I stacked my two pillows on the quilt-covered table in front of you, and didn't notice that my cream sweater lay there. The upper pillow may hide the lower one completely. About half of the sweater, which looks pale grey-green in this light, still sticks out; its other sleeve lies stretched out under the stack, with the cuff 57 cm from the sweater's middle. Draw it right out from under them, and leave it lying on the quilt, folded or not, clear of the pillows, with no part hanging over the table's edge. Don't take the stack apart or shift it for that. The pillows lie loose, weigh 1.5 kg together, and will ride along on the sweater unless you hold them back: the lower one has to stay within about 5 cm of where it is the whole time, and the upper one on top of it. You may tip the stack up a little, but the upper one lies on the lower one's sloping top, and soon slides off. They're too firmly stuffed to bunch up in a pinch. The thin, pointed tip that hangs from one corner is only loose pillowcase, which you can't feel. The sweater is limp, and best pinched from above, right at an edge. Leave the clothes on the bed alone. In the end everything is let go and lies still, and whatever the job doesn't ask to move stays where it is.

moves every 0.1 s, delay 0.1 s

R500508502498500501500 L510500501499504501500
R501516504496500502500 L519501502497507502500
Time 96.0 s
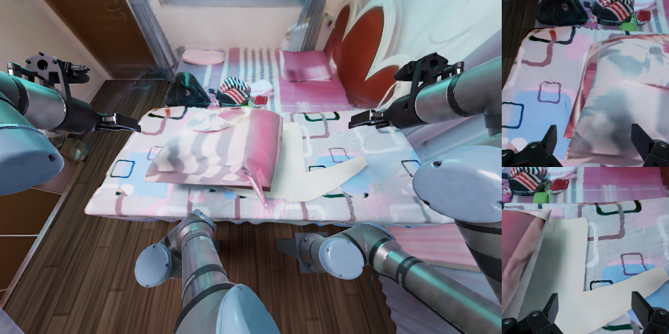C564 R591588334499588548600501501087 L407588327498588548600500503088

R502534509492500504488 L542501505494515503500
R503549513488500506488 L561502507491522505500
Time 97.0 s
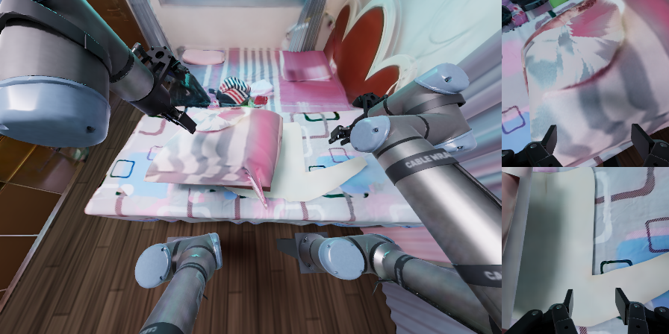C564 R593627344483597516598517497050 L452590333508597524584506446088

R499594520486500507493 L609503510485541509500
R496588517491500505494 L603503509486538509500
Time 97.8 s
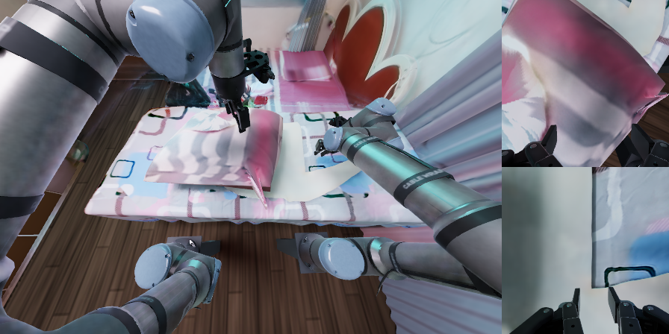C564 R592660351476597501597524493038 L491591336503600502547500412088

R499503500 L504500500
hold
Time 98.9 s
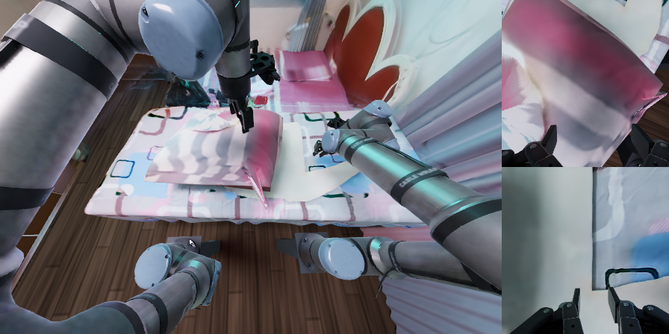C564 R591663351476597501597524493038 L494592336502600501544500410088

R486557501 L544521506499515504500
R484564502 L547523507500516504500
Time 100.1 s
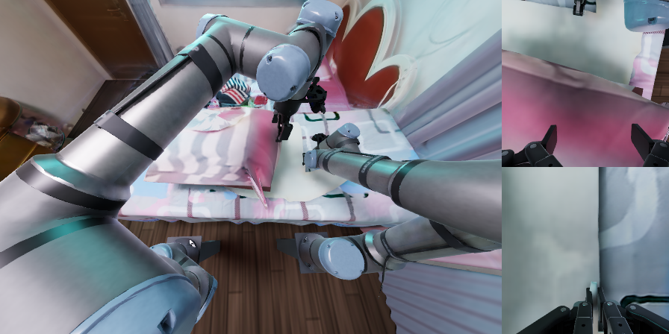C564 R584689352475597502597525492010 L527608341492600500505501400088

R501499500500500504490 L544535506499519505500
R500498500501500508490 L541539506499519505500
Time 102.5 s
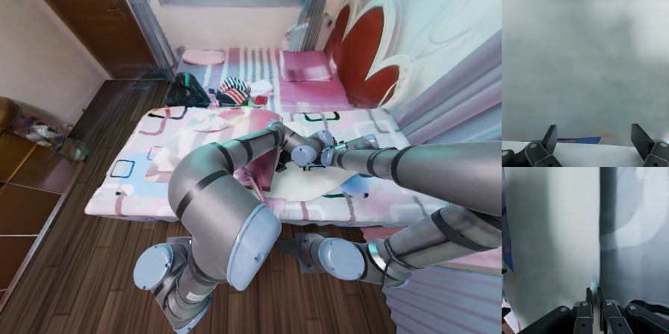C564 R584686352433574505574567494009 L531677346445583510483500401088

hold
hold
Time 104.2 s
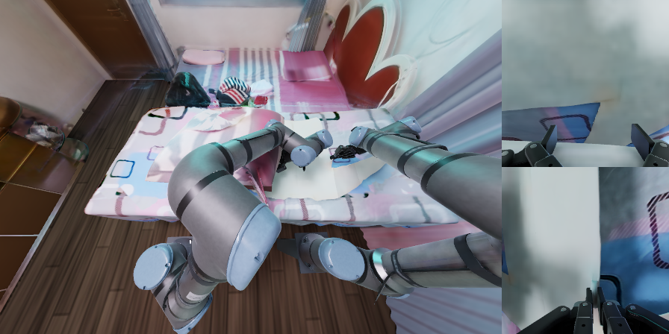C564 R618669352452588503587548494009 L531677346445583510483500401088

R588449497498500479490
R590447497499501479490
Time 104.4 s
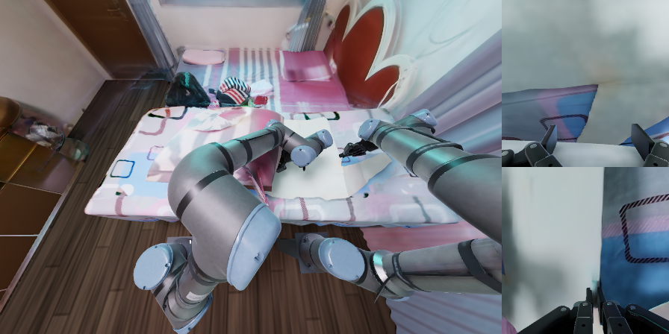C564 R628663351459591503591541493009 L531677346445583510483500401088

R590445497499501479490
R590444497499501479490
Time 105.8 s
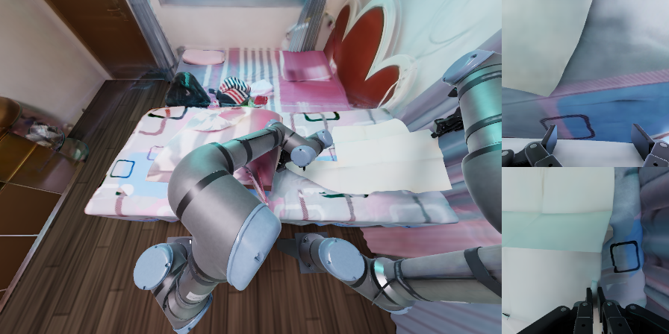C564 R703617350520598498598479493009 L531677346445583510483500401088

R585448496498500480490
R571456497499500483490
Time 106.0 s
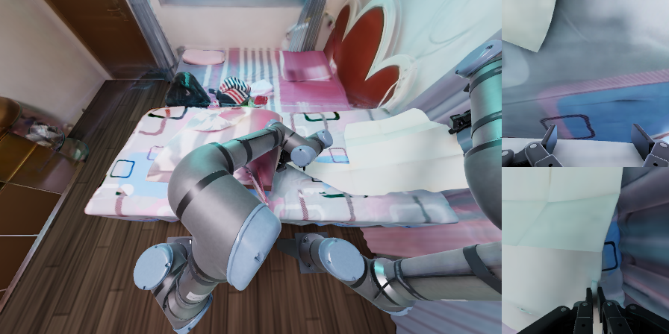C564 R713610350529596498595471493009 L531677346445583510483500401088

R559465497499500486490
R540476498499500491490
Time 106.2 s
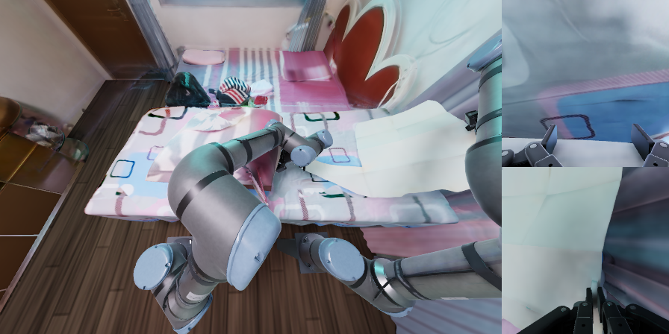C564 R722604350536593497593464493009 L531677346445583510483500401088

R525486498500501494490
R514493498500501497490
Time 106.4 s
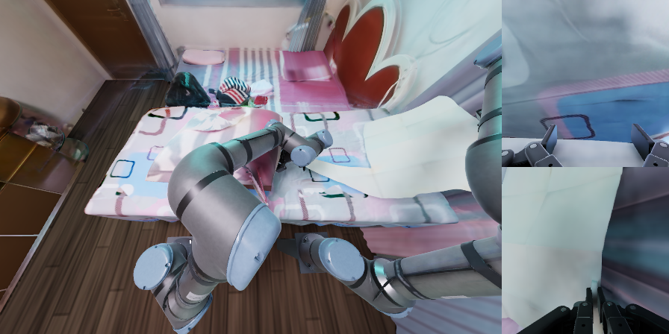C564 R728601350540592497591460493009 L531677346445583510483500401088

R508497499
R505499499
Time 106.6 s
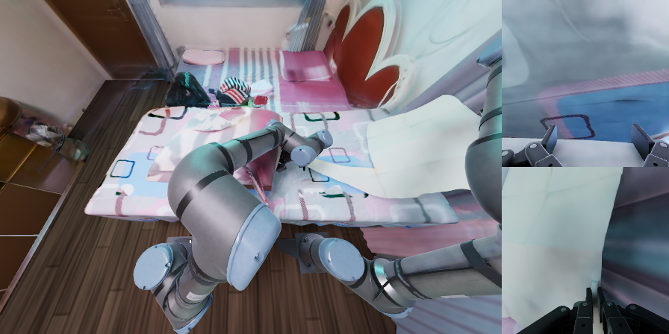C564 R729600350542591497591458493009 L531677346445583510483500401088

R503500499
R502500499
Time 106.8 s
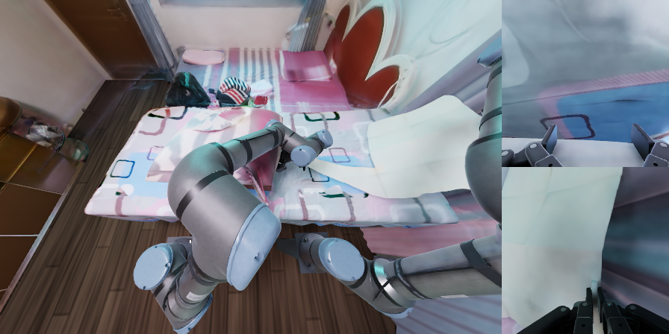C564 R730600350542591497590458493009 L531677346445583510483500401088

hold
hold
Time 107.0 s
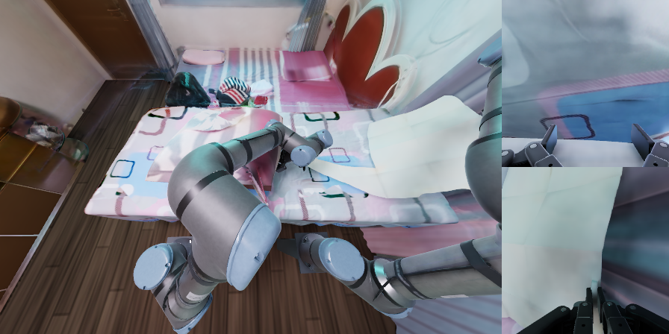C564 R730600349542591497590458493009 L531677346445583510483500401088

hold
hold
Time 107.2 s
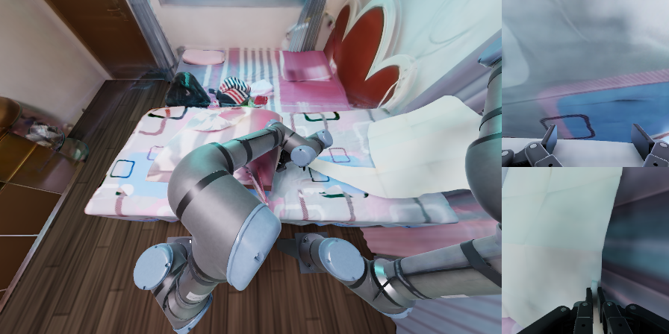C564 R731600349542591497590458493009 L531677346445583510483500401088

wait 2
R490498501 L506494499499500498500
R480495501500499501490 L512487498499500497500
R458490501 L524471496499500492500
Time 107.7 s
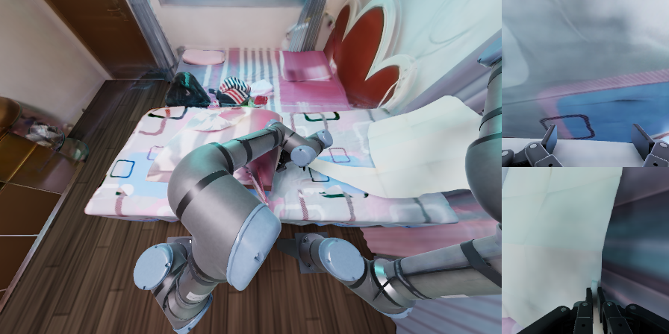C564 R730600349542591497590458492009 L531677346445583509483500401088

R438484501500498503490 L536456495498500489500
R418481501500498503490 L539436494498500485500
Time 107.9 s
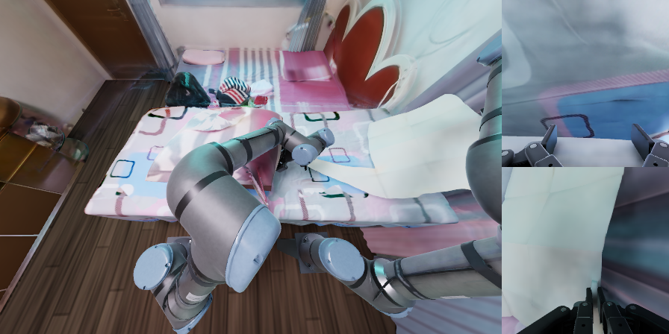C564 R726599349542591497591458493009 L533674345447584509483500401088

R403479501500498504490 L538420494497500482500
R393483501500498504490 L529407496497500481500
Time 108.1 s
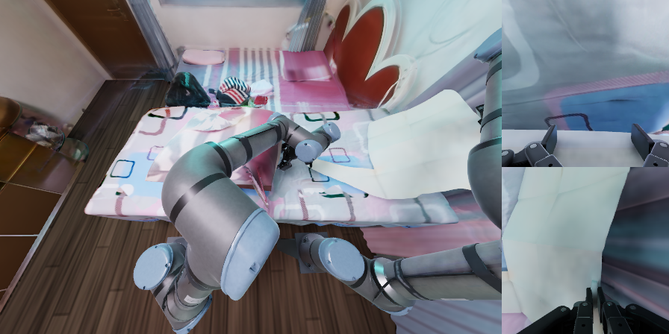C564 R717596350541591497591459493009 L538668345452587508483500401088

R388487501500499505490 L519399497497500480500
R385495501500499505490 L509395499497500480500
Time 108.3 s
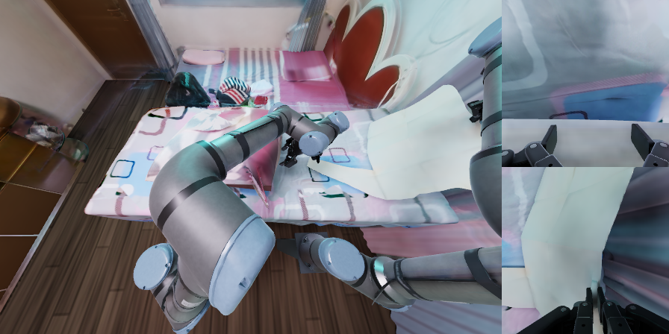C564 R705594350539592498592461494009 L542657344459591507483499401088

R384503500500499505490 L502393499497500480500
R384510500500499504490 L489394498497500479500
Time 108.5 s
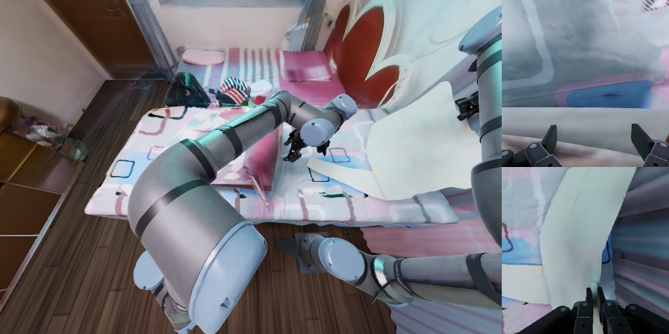C564 R691593350537593498593463494009 L543645344466594505483499401088

R385516500500498504490 L478396497497499479500
R386521500500498504490 L460404494499489481500
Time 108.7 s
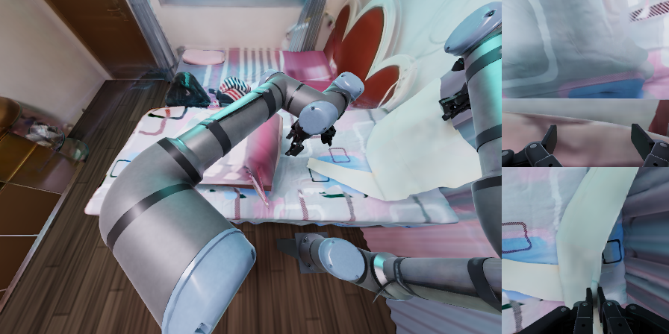C564 R678594351536593498593464494009 L543632344474597504483499401088

R386525500500498504490 L446412492501479483500
R390531499500498504490 L431426490502472486500
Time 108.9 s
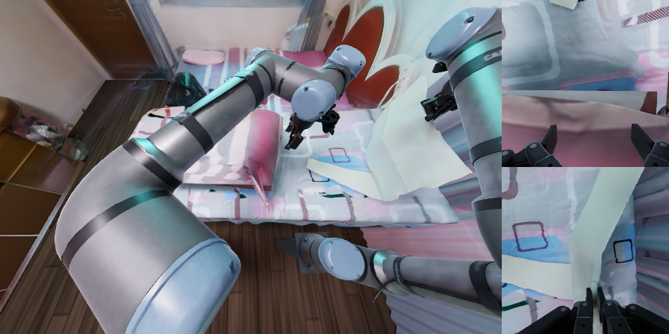C564 R664596351534594498594466495009 L539620343483598502486500401088

R393536499500499505490 L419438488502467488500
R399543499500499505490 L411448487501465489500
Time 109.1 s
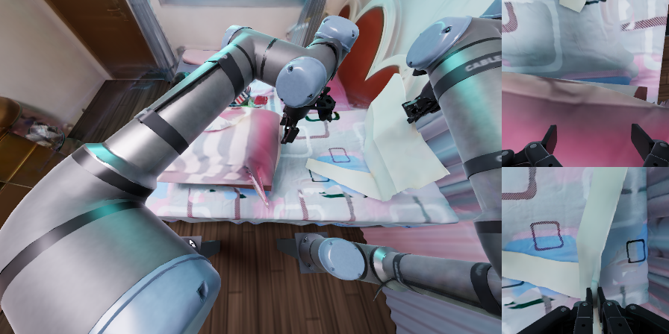C564 R650599351532595499594468496009 L531611342489599501497501400088

R404549499500499505490 L406454486501465489500
R410555500500499505490 L409461486501467490500
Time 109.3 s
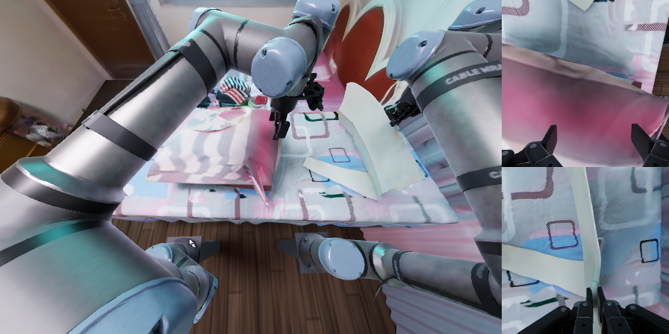C564 R638604351530595499595469496009 L520604341493600501511501401088

R414560500500499505490 L414465487501469491500
R420565500500499505490 L429472489501474493500
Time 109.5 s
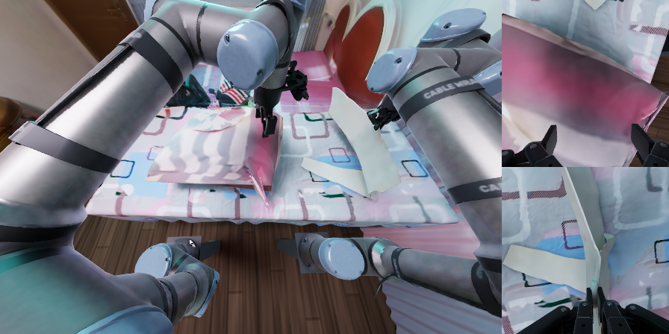C564 R627610352529596499596471496009 L509599339497600500525501403088

R424569499500499505490 L444478491501479495500
R432572499500499505490 L463486494501486497500
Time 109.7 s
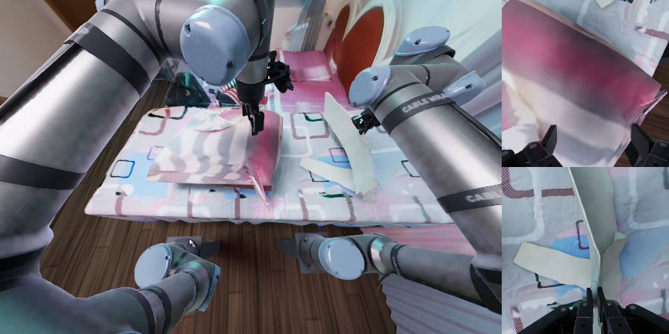C564 R617618352527596499596473497009 L500595338501600501536500407088

R438574499500499505490 L477492497501492498500
R445576499500499505490 L488496498500496499500
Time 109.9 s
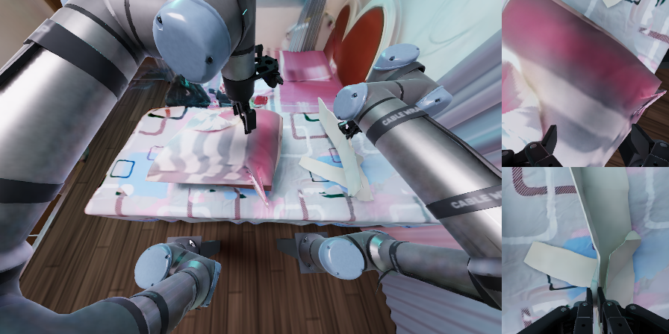C564 R609627352525597499597475497009 L494593337502600501543500410088

R450579499500499505490 L494498499
R455580499500499505490 L497499500
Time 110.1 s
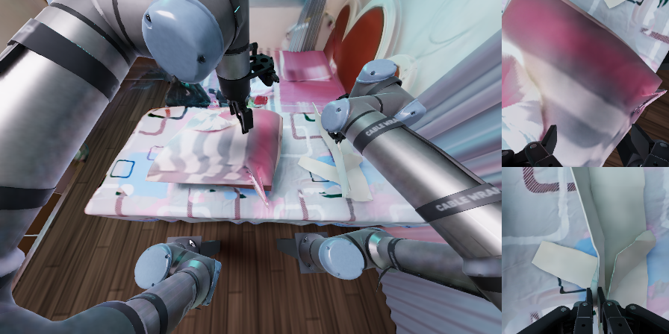C564 R602636352523597500597477497009 L493592337503600501545500410088

R459581499500499505490
R465577499499499504490
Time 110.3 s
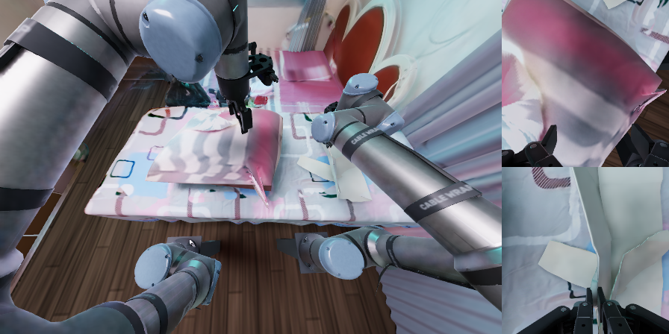C564 R597645352521598500598479497009 L492592337503600501545500411088

R470572498499499504490
R476568498499499503490
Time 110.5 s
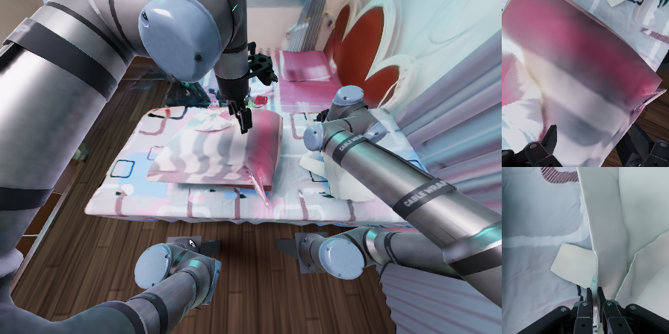C564 R592654352519598500598481498009 L492592337503600501545500411088

R480565498500500503490
R484563498
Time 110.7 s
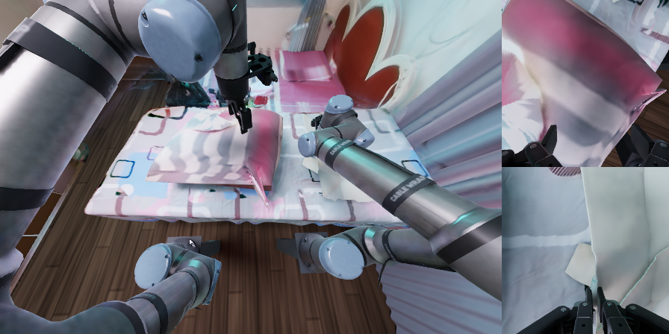C564 R589663352517599500598483498009 L492592337503600501545500411088

R486562499500500503490
R488556499
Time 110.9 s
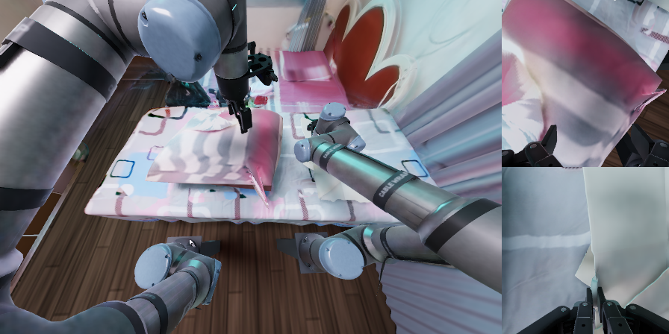C564 R587670352516599500599484498009 L492592337503600501545500411088

R490550499
R493536498
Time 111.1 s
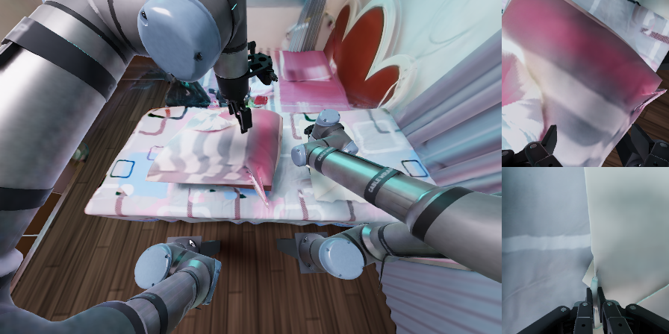C564 R586677352515599500599485498009 L492592337503600501545500411088

R495523498
R497513498
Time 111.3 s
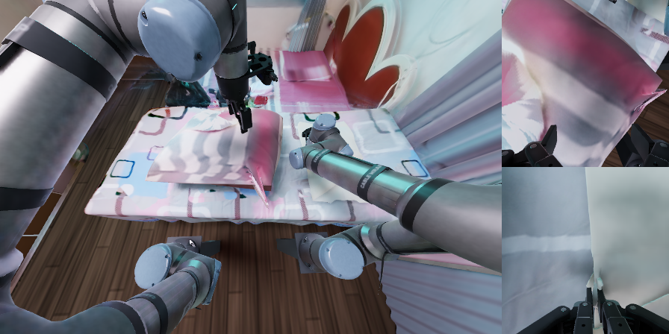C564 R585682352515599500599485498009 L492592337503600501545500411088

R498507499
R498504499
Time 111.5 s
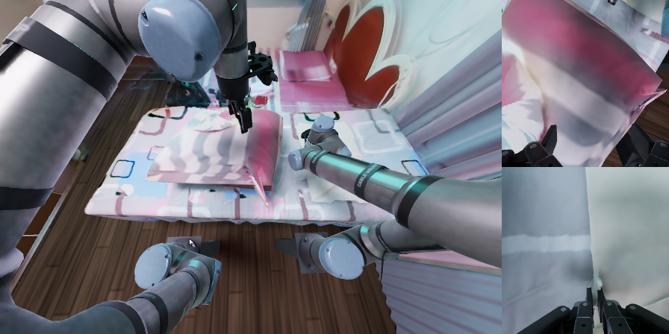C564 R585684352514599500599486498009 L492592337503600501545500411088

R499502499
hold
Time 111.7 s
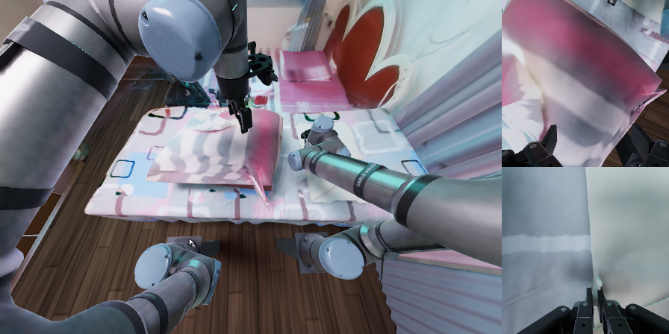C564 R584684352514599500599486498009 L492592337503600501545500411088

hold
hold
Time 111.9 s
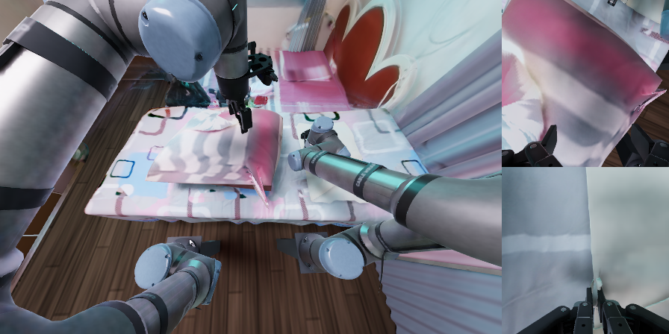C564 R584685352514599500599486498009 L492592337503600501545500411088

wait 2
R500501500500500500525
R500503500500500500525
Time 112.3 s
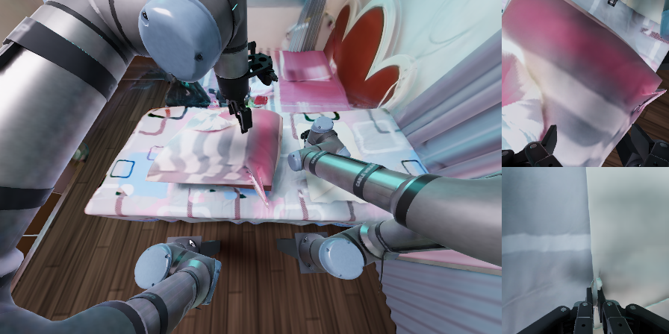C564 R584685352514599500599486498009 L492592337503600501545500411088

R498498500500500500534
R497494500500500500534
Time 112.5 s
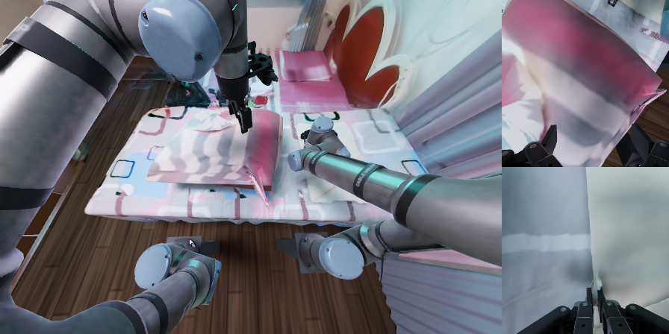C564 R584685352514599500599486498015 L492592337503600501545500411088

R496483500500500500522
R497473501500500500509
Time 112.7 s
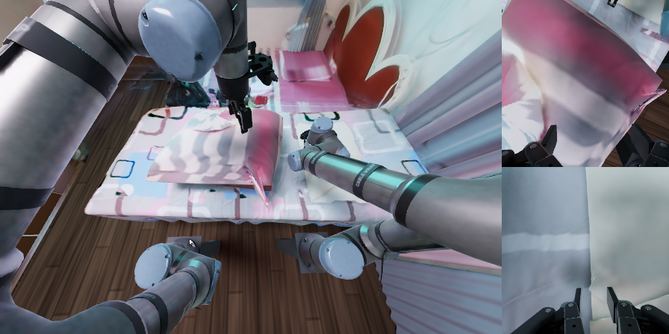C564 R584685352514599499599486498039 L492592337503600501545500411088

R499453501
R501437500
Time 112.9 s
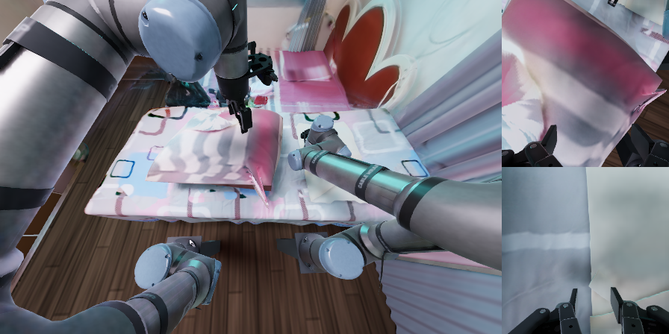C564 R584682351514599499599486498043 L492592337503600501545500411088

R512423493505500501500
R523413487509499502500
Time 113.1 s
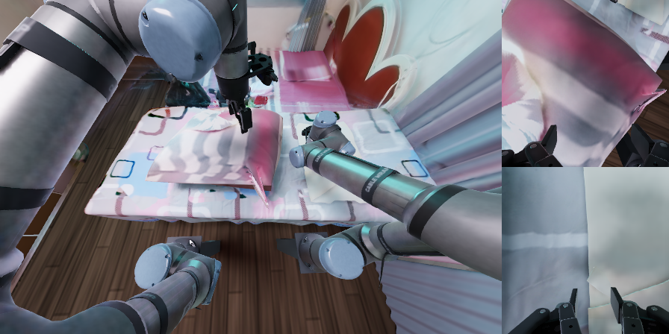C564 R583675351514599499599486498043 L492592337503600501545500411088

R537411479514499503500
R547410474517498503500
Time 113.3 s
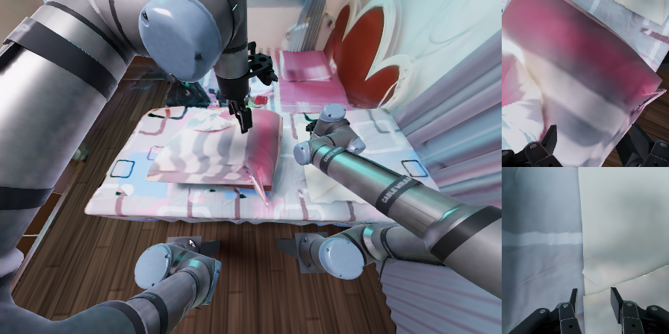C564 R585665350514599502599486498043 L492592337503600501545500411088

R550417471518498503500
R551423470518498503500
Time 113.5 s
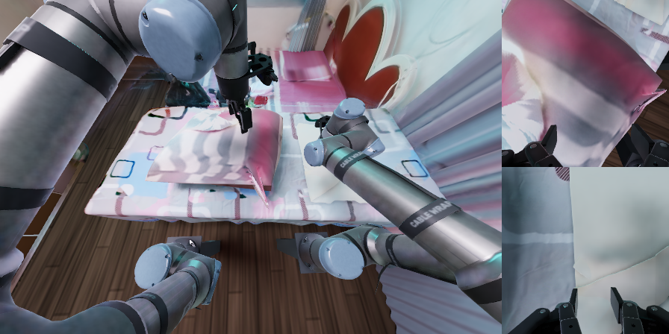C564 R590654348512599509599488498043 L492592337503600501545500411088

R543438474515498503500
R535450479513499502500
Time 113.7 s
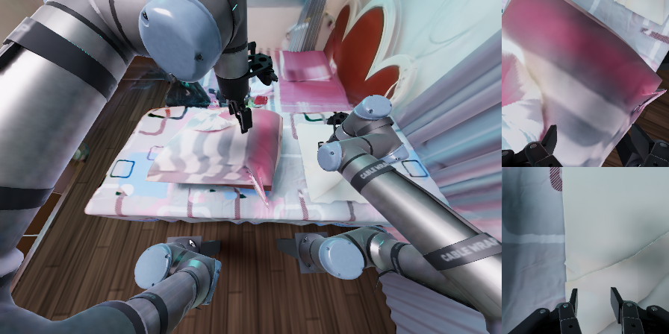C564 R597645344511598517599490498043 L492592337503600501545500411088

R523467485508499501500
R514480491505500501500
